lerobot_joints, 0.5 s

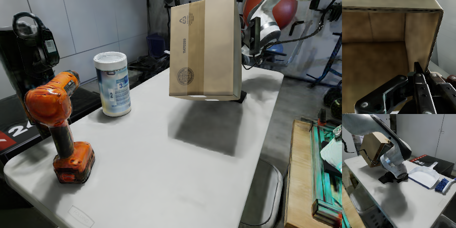R joints -7 19 -27 -127 103 61 -23, 556 -28 292, 40 84 37, 29 -50 82, 5. Camera 305 753 434, 39 -73 -56, -87 -49 3
{"j1.pos": -7.1, "j2.pos": 19.1, "j3.pos": -27.4, "j4.pos": -127.2, "j5.pos": 102.6, "j6.pos": 61.1, "j7.pos": -22.9, "grip.pos": 5}

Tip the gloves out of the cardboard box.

{"j1.pos": 7.4, "j2.pos": -13.7, "j3.pos": -18.4, "j4.pos": -132.3, "j5.pos": 76.7, "j6.pos": 100.2, "j7.pos": -32.3, "grip.pos": 0}
